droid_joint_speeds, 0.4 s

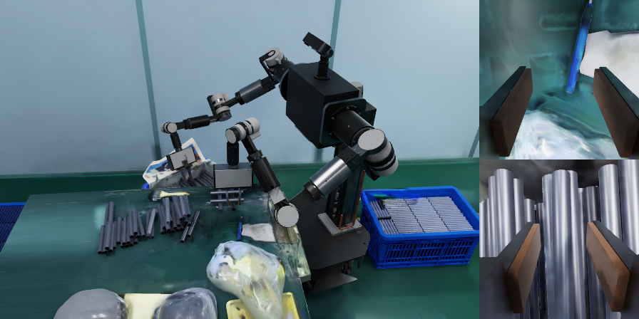R joints 148 -72 -125 -46 65 97 -94, 558 -300 317, -13 43 -89, 96 29 0, 27. L joints -147 -86 129 -102 -54 137 39, 516 320 646, 0 0 -100, -97 25 0, 36. Camera 905 1476 1674, -28 -78 -56, -94 34 0

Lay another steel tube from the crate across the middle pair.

[-0.01, 0.00, 0.04, 0.02, -0.03, 0.01, -0.03, 0.65, 0.00, 0.00, 0.00, 0.00, 0.00, 0.00, 0.00, 0.50]
